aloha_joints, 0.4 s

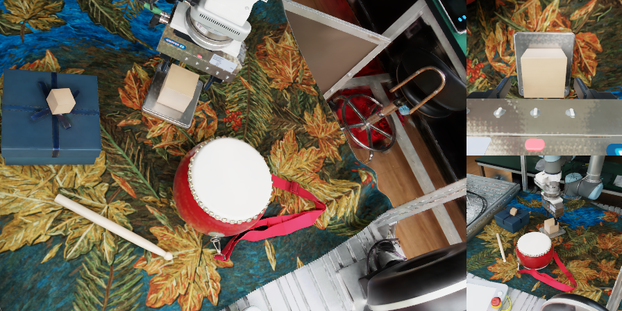R joints -15 -98 116 -108 -90 22, 422 5 97, 0 0 -100, -60 -80 0, 81. Camera 800 -370 761, -25 51 -83, 38 84 40
[-0.260, -1.716, 2.030, -1.879, -1.568, 0.386, 0.74]

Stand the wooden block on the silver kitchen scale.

[-0.264, -1.797, 1.897, -1.671, -1.575, 0.381, 1.00]
